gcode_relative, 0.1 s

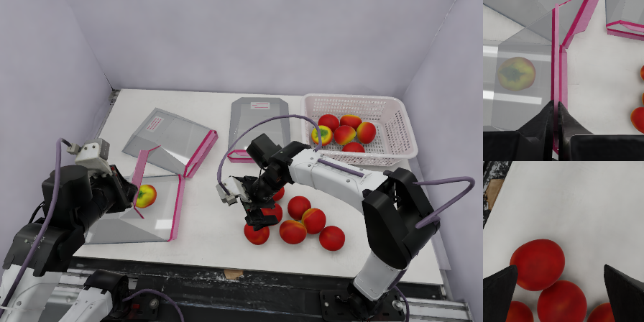R 215 -25 96, -24 58 -78, 92 39 1, 88. L 219 252 233, 86 -14 -50, -1 -97 26, 3. Camera -129 -27 838, 57 3 -82, 1 -100 -3

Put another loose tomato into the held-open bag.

T1 G91 G1 X0.3 Y-4.4 Z0.0 A-0.6 B0.0 C0.5 S88.3
T2 G91 G1 X0.0 Y0.0 Z0.0 A0.0 B0.0 C0.0 S0.0
